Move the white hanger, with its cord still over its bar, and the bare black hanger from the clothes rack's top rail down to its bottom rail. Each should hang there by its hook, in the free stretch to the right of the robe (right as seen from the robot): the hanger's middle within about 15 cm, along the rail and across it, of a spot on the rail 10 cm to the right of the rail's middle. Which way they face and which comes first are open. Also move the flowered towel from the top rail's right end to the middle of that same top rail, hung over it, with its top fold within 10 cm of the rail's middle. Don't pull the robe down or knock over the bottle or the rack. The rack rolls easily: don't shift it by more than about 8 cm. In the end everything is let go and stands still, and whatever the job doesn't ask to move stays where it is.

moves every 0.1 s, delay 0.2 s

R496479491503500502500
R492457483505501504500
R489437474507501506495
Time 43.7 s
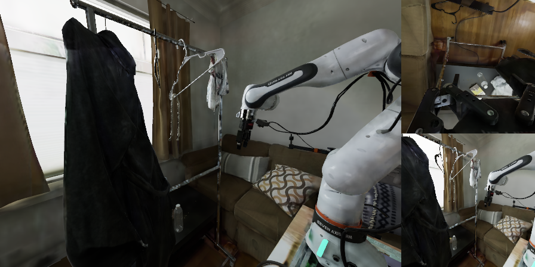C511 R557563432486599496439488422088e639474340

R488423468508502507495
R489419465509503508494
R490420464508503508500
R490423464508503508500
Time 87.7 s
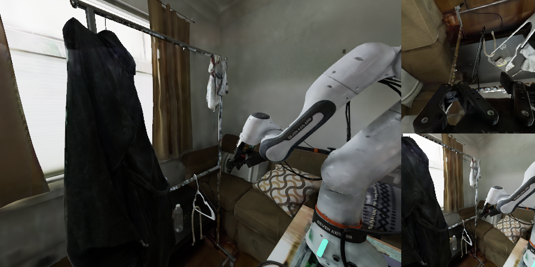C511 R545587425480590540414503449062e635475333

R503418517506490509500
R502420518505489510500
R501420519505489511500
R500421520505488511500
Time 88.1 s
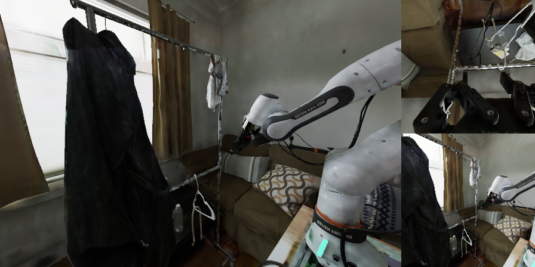C511 R548564433471586543419503441062e651481328

R500421521505488512500
R499422521505487512500
R498422522506487513500
R497422523506487514500
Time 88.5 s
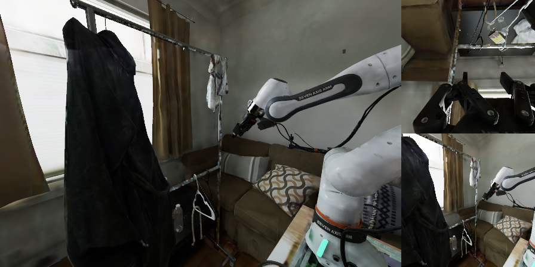C511 R552543444461580546426502433062e659485329

R497423524506486514500
R497423525506486515500
R497422526506485515500
R497422526506485515505
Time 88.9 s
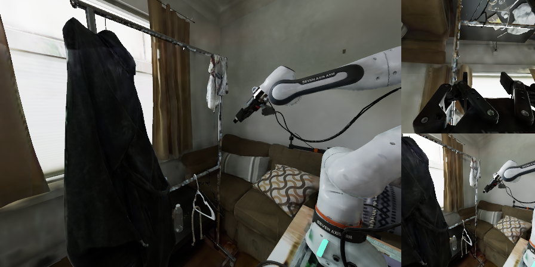C511 R554522454449572547433501426062e665486335

R497421526506485516505
R497421527506484516505
R496421527506484516500
R497421528506484516500
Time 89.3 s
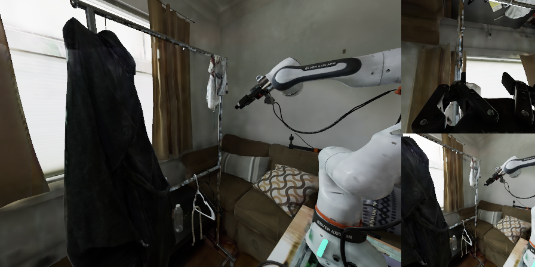C511 R557502465436562546442500418068e670487345

R497420528506484516500
R497420529507484516500
R497419529507484516500
R495440518504487513500e499505541
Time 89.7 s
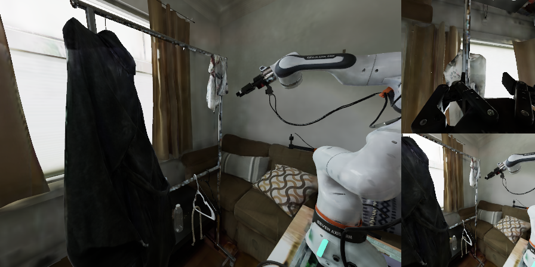C511 R560482477424550542453501412068e673489357

R492461507501490510500e498503527
R491478498499494507500
R490486495498496505500
R489489495498497505500
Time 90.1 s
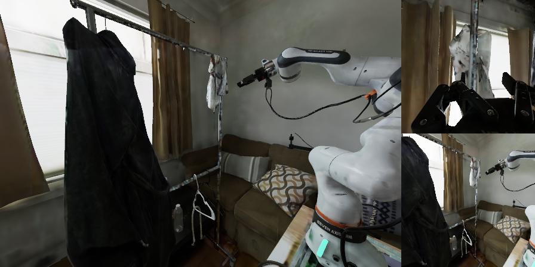C511 R561467484416541537461503408068e673490368

R489489495498497505500
R491491496499497504500
R494494498499498502500
R498497500
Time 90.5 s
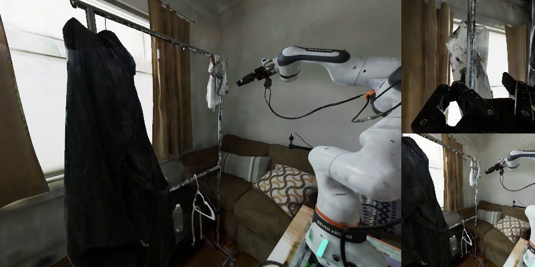C511 R559465483415539534463501407068e673490369

hold
hold
hold
hold
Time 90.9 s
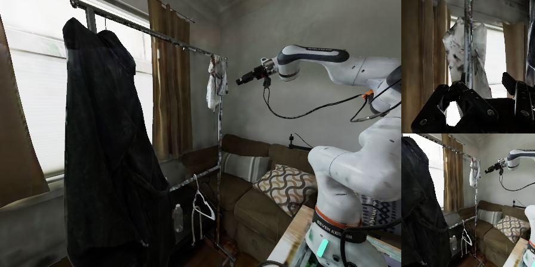C511 R558464483414538533464500407068e673490370

hold
hold
hold
hold
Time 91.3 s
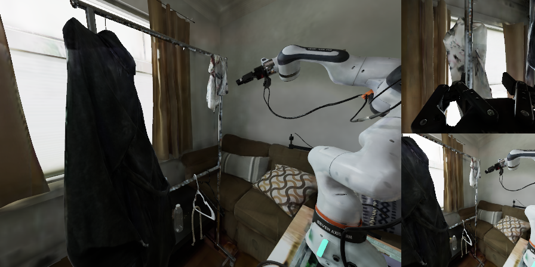C511 R558464483414538533464500407068e673490370

hold
hold
hold
hold
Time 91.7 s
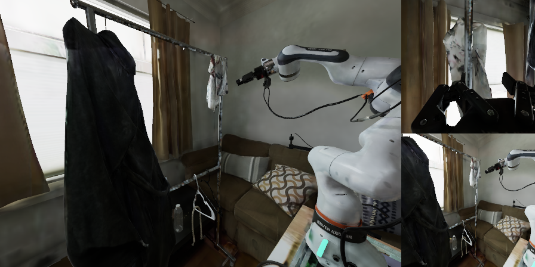C511 R558464483414538533464500407068e673490370

hold
hold
hold
hold
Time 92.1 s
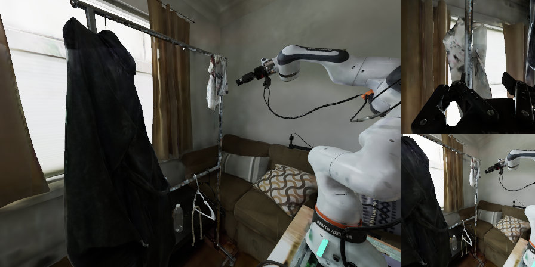C511 R558464483414538533464500407068e673490370

hold
hold
hold
hold
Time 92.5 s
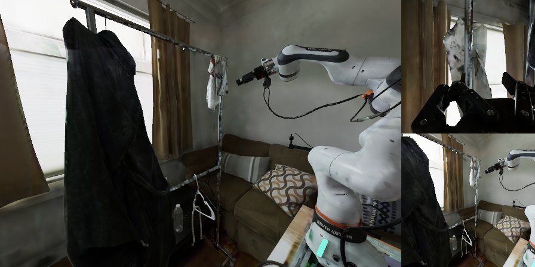C511 R558464483414538533464500407068e673490370

hold
hold
hold
hold
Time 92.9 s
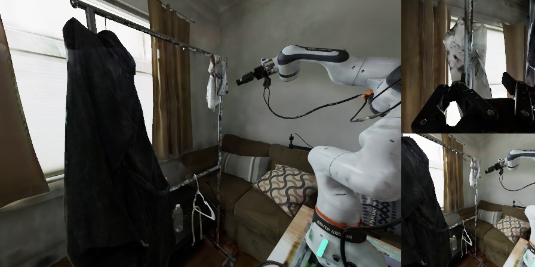C511 R558464483414538533464500407068e673490370

hold
hold
hold
hold
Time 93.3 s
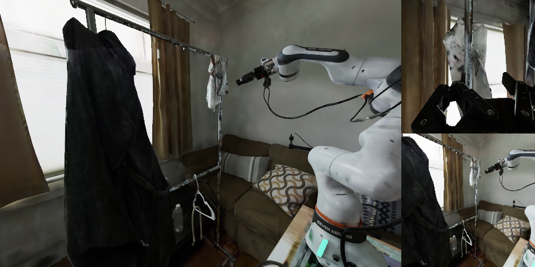C511 R558464483414538533464500407068e673490370

hold
hold
hold
hold
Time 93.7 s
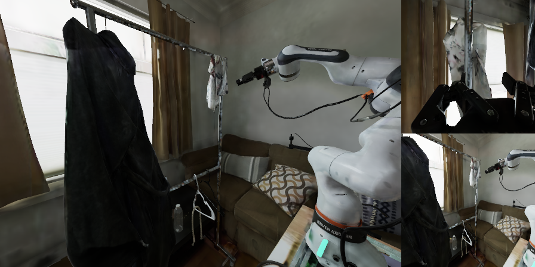C511 R558464483414538533464500407068e673490370

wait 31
R487505504
R473511509
R470512510
R464514514
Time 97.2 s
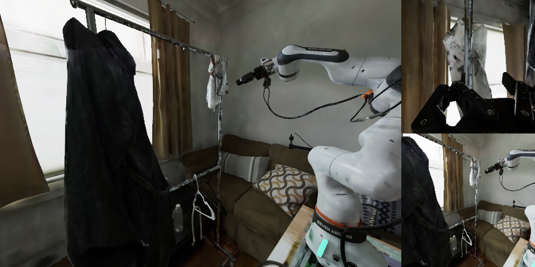C511 R558465483414539533465500406068e672490370

R464514516
R470511514
R474510513500501503496
R478507512500500503500
